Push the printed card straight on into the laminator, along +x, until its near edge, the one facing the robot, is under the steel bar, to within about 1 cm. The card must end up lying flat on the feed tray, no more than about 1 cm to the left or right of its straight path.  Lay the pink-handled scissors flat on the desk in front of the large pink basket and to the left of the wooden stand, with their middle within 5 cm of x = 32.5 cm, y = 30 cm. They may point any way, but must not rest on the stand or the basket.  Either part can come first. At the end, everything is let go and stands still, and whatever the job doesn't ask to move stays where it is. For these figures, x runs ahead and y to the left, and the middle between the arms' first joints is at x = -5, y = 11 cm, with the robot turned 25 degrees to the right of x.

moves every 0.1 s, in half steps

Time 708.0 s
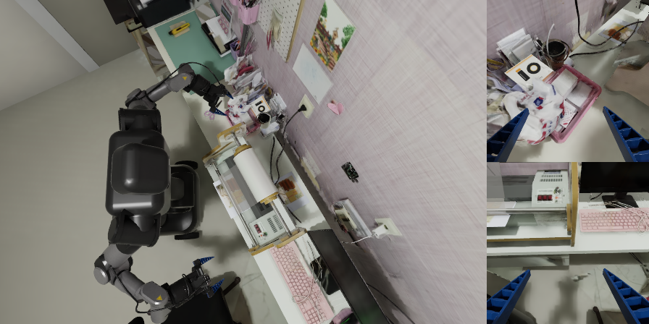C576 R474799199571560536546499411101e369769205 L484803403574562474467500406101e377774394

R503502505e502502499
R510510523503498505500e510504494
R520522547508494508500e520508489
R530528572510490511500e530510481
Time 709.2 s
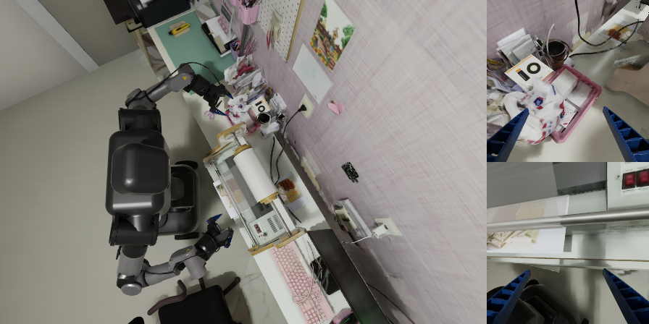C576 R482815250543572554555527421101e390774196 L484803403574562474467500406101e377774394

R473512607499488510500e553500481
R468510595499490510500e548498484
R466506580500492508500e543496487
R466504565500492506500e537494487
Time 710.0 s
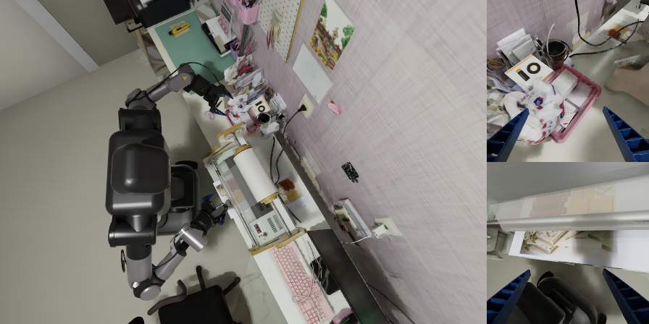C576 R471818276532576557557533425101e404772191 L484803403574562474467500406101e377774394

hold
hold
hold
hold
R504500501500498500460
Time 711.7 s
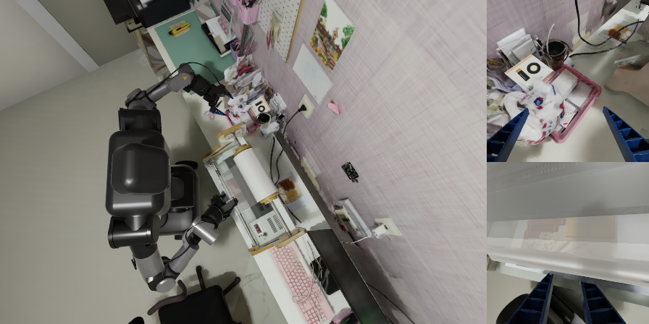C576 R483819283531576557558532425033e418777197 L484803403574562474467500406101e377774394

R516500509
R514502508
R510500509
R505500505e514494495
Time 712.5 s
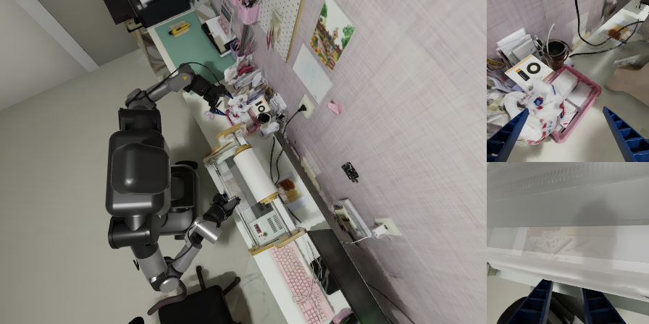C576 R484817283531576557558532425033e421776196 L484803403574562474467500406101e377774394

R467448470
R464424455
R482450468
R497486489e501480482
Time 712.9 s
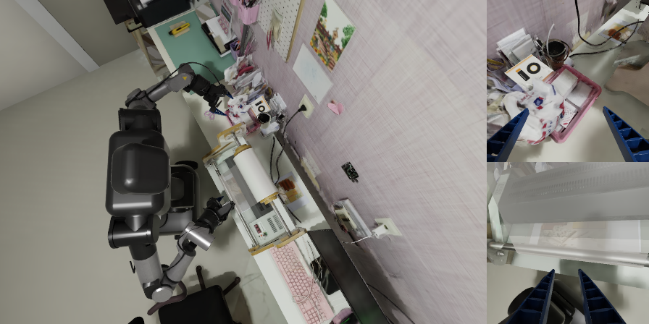C576 R479807278531576557558532425033e419770190 L484803403574562474467500406101e377774394

Re503488490
hold
hold
hold
L498504499499498502500e500500500
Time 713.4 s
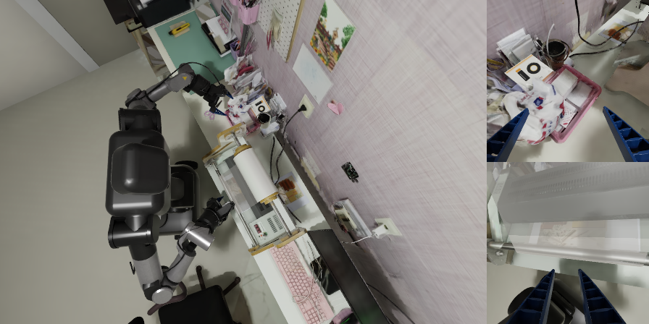C576 R479807278531576557558532425033e419769189 L484803403574562474467500406101e377774394

L495514503498494506500e499500498
L488528505497490512500e495500497
L482542505496484515500e493500494
L477552508495480519500e489502493
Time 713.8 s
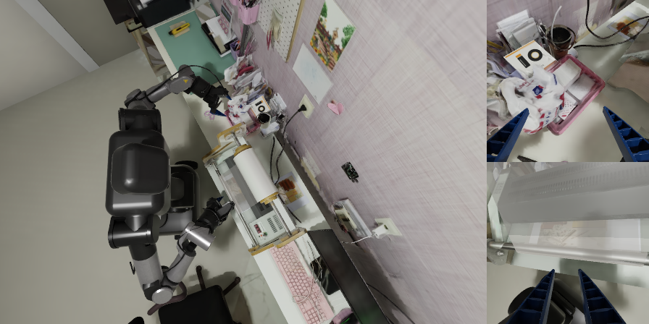C576 R479807278531576557558532425033e419769189 L481809405570568479476494403101e376774393

L472560511496474524500e490502491
L468564512495470526500e488502491
L462564510495468526500e487502488
L457564515498464524500e485502488
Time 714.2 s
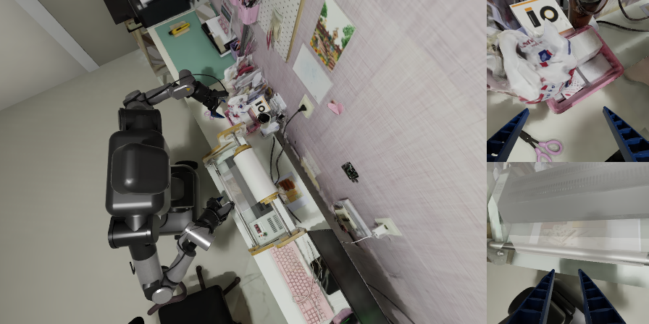C576 R479807278531576557558532425033e419769189 L474822408560580492502489401101e373774392

L457562515498462522500e483500487
L455558515499460520500e483500487
L456552517502460517500e483500485
L457546515503462513500e481500485
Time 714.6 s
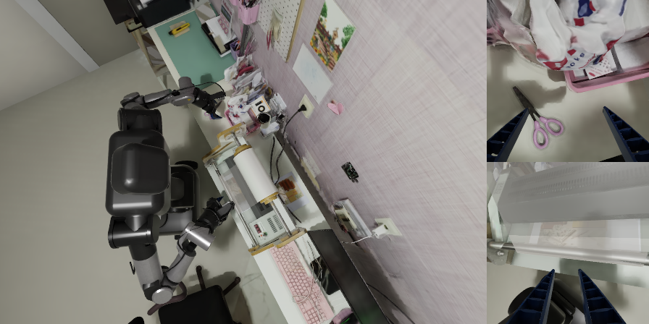C576 R479807278531576557558532425033e419769189 L466832412550586507530491405101e371774389

L459538514504462509500e481500485
L461532514504462507500e483500485
L466524511505466505500e485500488
L470518511506470502500e487498488
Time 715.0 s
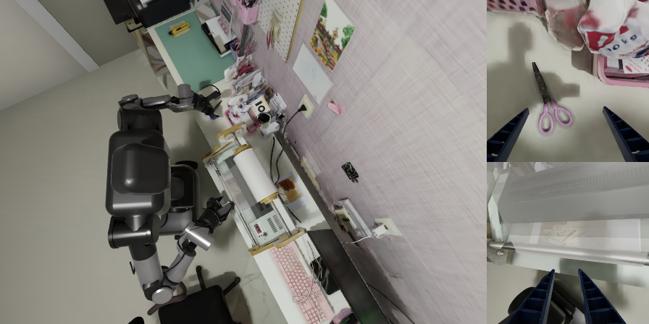C576 R479807278531576557558532425033e419769189 L458839416540588524558496419101e367774386

L475514508506474500500e487498488
L480512505504476499500e490500491
L484508504502482499500e492500492
L487506503502488499500e493498494
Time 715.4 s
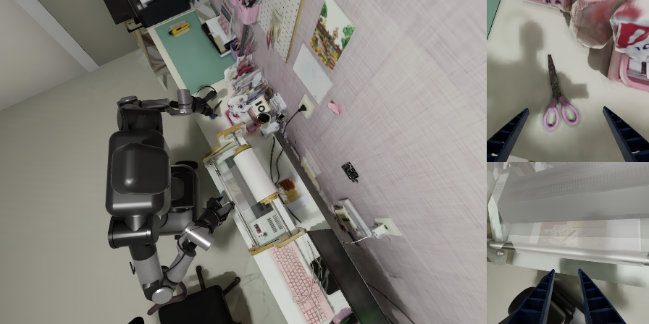C576 R479807278531576557558532425033e419769189 L454841418537587533570498429101e365774385

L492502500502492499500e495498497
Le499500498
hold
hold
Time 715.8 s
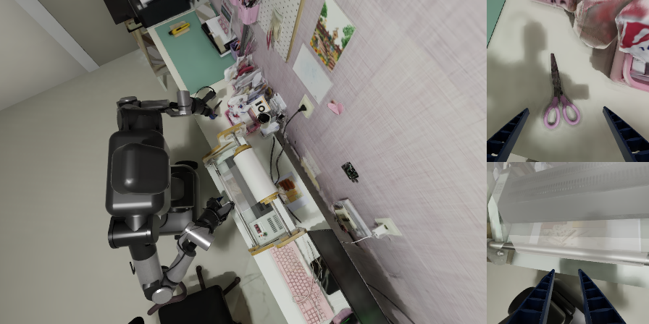C576 R479807278531576557558532425033e419769189 L454841418536586535572498430101e365774385

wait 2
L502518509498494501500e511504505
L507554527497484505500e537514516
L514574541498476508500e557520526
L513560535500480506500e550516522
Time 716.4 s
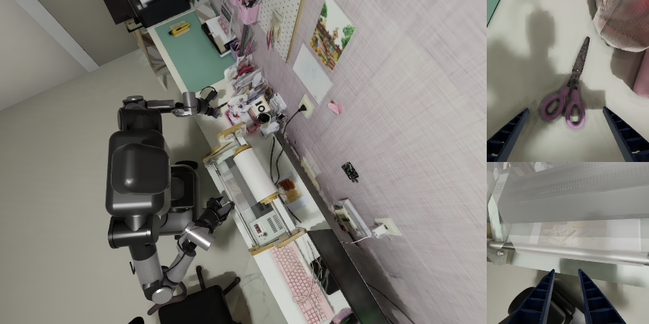C576 R479807278531576557558532425033e419769189 L454852423528588537580500440101e371776387

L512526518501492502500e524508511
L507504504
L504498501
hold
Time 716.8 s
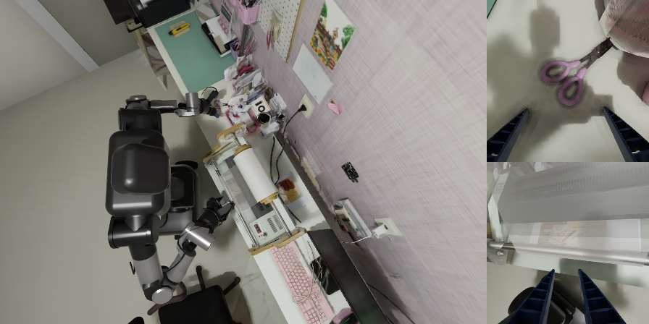C576 R479807278531576557558532425033e419769189 L455854424527588538581500442101e374777388

hold
hold
L511478507500518500470
L520460512500534500470
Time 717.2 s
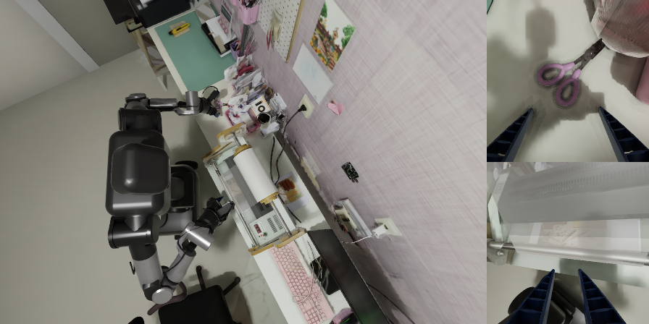C576 R479807278531576557558532425033e419769189 L457851425530589535576500434082e374775391

L523450523501536498482e493460540
L525452523500536500500e499458541
L532450527500536500500
L533450530502536501500
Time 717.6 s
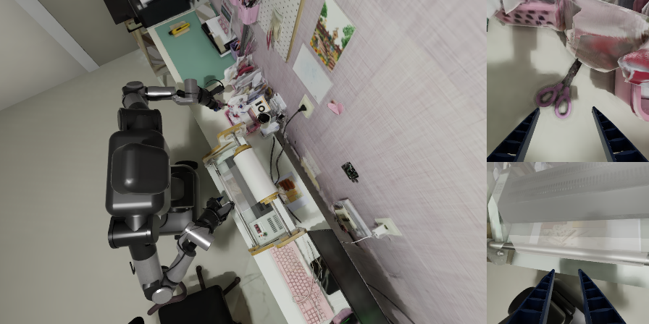C576 R479807278531576557558532425033e419769189 L463841429539589525554500416071e374766400

L518470519502518501500
L504490509
hold
hold
L500502500498502499500e498500499
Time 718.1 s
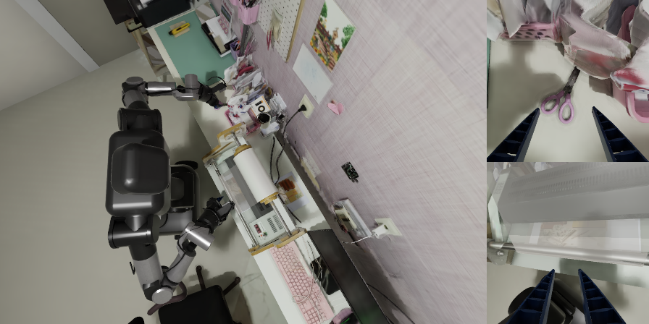C576 R479807278531576557558532425033e419769189 L465839430540588524550500413071e375762403

L500504500e499502498
L501508502498506499500e499506496
L504512501498512499500e500512492
L504514501497512497500e501516490
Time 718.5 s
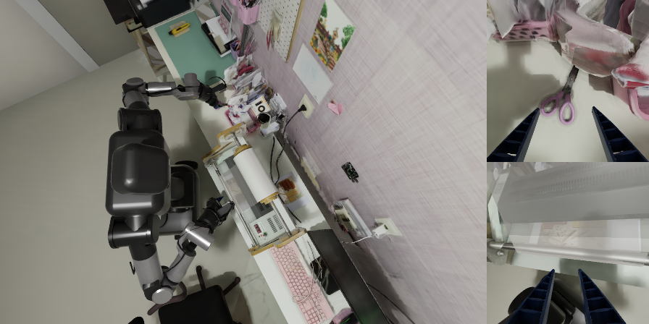C576 R479807278531576557558532425033e419769189 L465840431542589520544500410071e375764402

L506516502497514495500e501518488
L508518502497516495500e504520486
L510518503495518495500e506522487
L512518503496518491500e506522485
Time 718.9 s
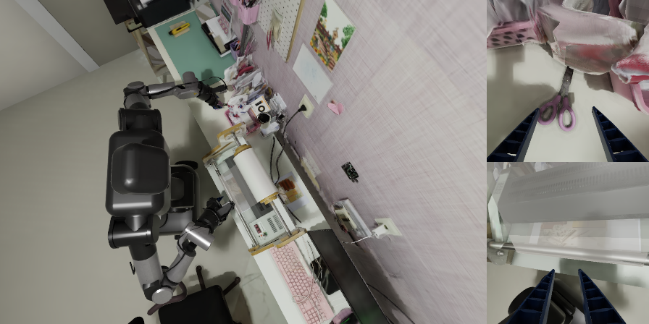C576 R479807278531576557558532425033e419769189 L467844431547587513532497405071e376768399

L511520505499516489500e505522483
L509520505501516490500e505524483
L511518505501516488500e507524481
L511518505502514486500e507522481
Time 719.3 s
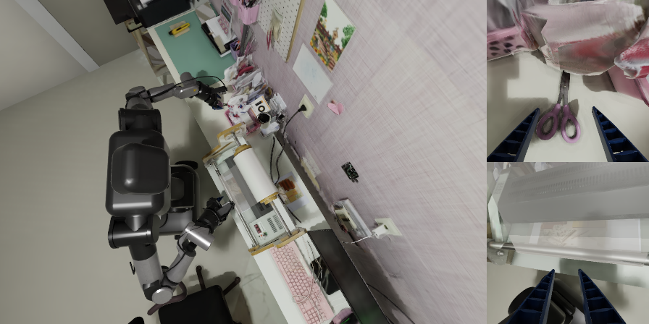C576 R479807278531576557558532425033e419769189 L469848432555583507518496402071e377772396

L509518505502512486500e509522484
L509516506502512486500e509520484
L509514506503510488500e510518484
L506514508505508489500e508516486
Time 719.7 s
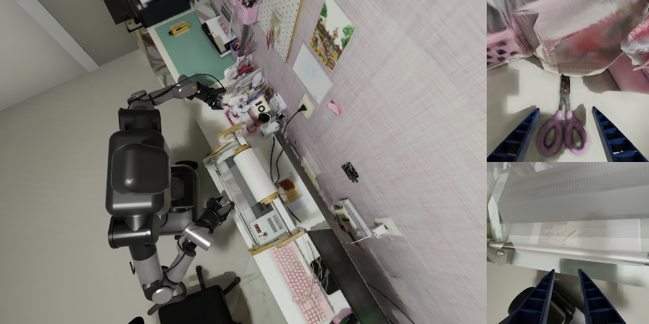C576 R479807278531576557558532425033e419769189 L470851433562578504509498400071e378776393

L507512506505506489500e506514487
L503510505502504492500e505512489
L503508503502502494500e505508491
L503504503e502506494
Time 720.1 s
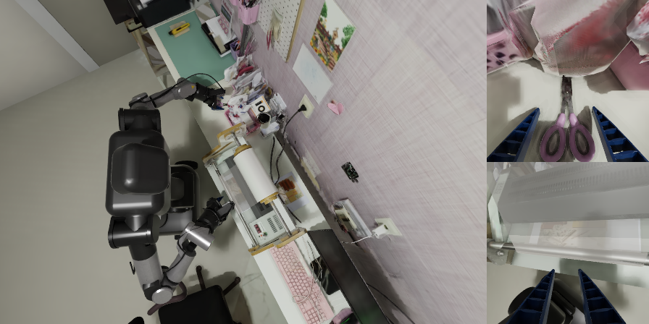C576 R479807278531576557558532425033e419769189 L471853434566575504506500400071e379778391

Le501502498
hold
hold
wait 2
L501504498501500498460
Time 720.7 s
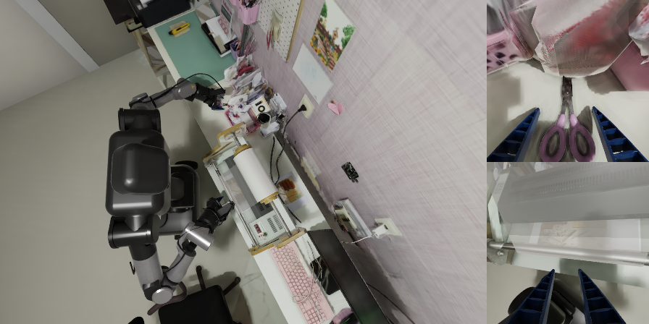C576 R479807278531576557558532425033e419769189 L471853434567575504506500400065e380778391

L501508498501500498460
L501510496500500500460
L501504498500500500462
L501502498500500500475
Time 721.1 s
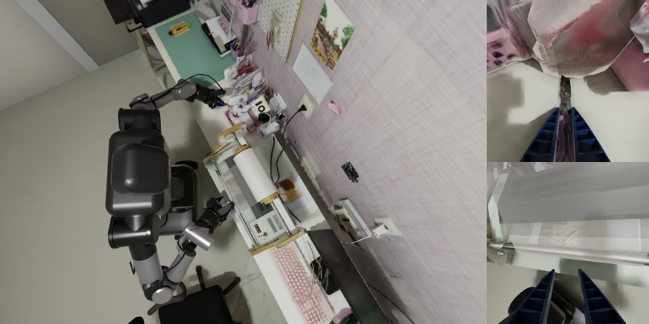C576 R479807278531576557558532425033e419769189 L471854434567574504506500400016e380779390

L498502499500500500485
L498502499500500500485
L486500498499498502485
L476498498
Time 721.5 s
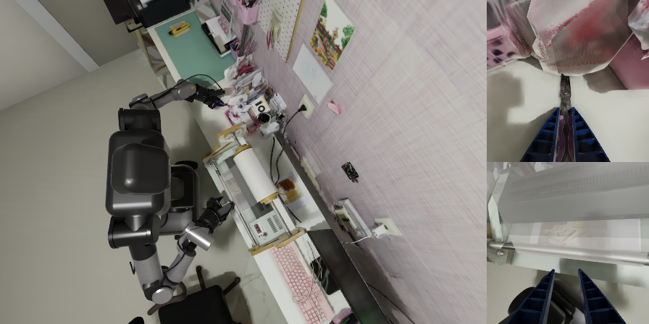C576 R479807278531576557558532425033e419769189 L471854434567574504506500400016e379779390

L480498499
L480496499
L476494498
L479496501
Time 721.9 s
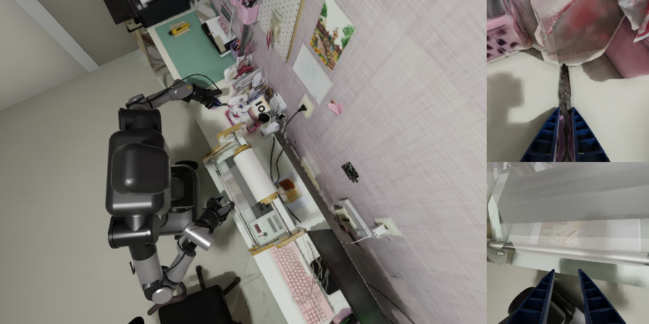C576 R479807278531576557558532425033e419769189 L465854433566575504507500400016e375778389

L479496501
L475494500
L480498499
L480496499
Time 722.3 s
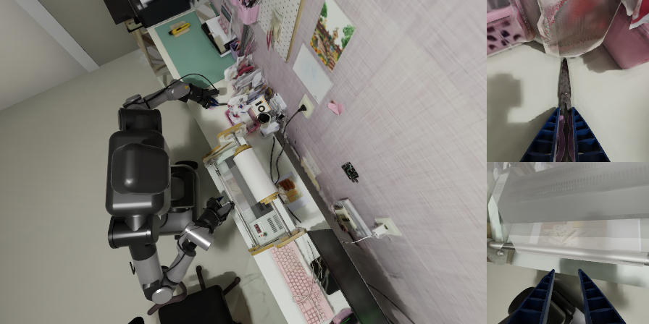C576 R479807278531576557558532425033e419769189 L461853433566575504507500400016e372777388

L476494498
L479496501
L469474477500508500490
L455448453501518498490
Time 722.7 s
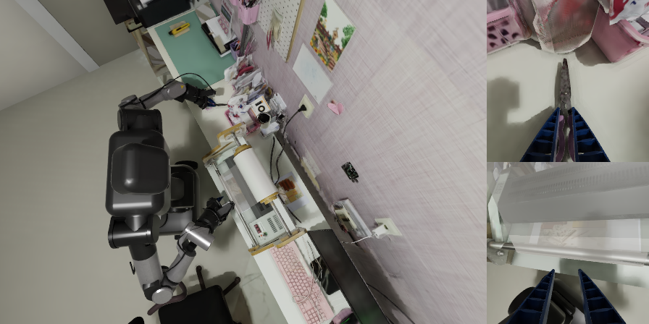C576 R479807278531576557558532425033e419769189 L456849430567574501502500400016e367774386

L442440447500520500490
L440438446500518500490
L465462470502510501490
L485490494
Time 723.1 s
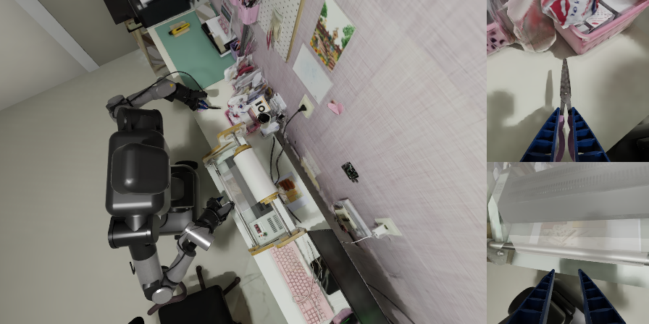C576 R479807278531576557558532425033e419769189 L447840421567574495492500400016e357768382

hold
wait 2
L506506493e501500502
L521524468499504504490e507502506
L537544433500512506490e513506512
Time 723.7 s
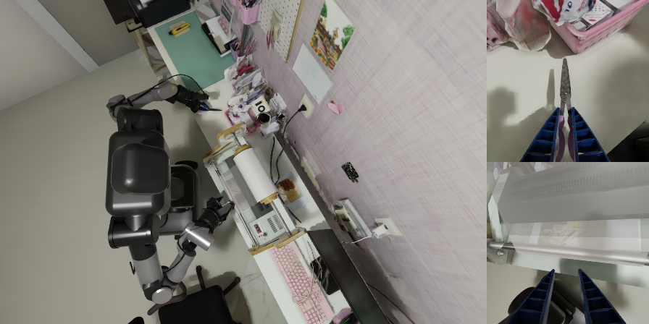C576 R479807278531576557558532425033e419769189 L450843417565576494491500400016e357768383

L553552404501518504490e517508515
L557550383499520502490e519508515
L553542371501522498490e519506515
L543530371499520496490e517504513
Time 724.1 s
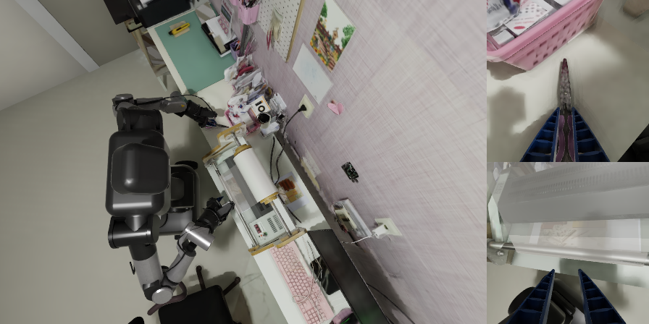C576 R479807278531576557558532425033e419769189 L460853395564576487478501402016e361770386

L528520389497518495490e514504510
L515510428497512497490e509502506
L506504471e505502503
L502500492
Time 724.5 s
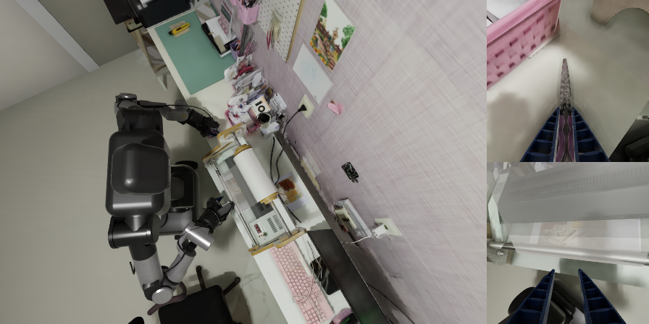C576 R479807278531576557558532425033e419769189 L463854383564574481472500404016e362770387

hold
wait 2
L500500500500500500540
L500500500500500500540
L500492500500500500540
